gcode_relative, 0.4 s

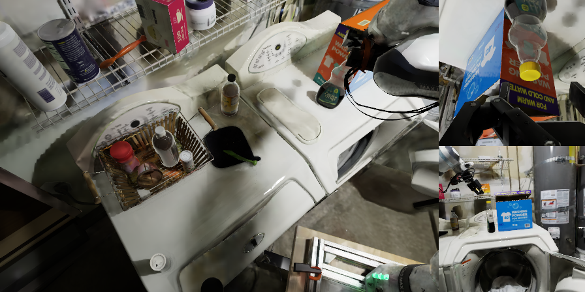R 284 -568 305, -4 -60 -80, 100 -4 -1, 66. Camera 508 154 782, 16 -48 -86, -95 -31 0

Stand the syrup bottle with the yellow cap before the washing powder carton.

G91 G1 X0.2 Y-2.6 Z-2.7 A-0.2 B-0.1 C0.2 S66.1
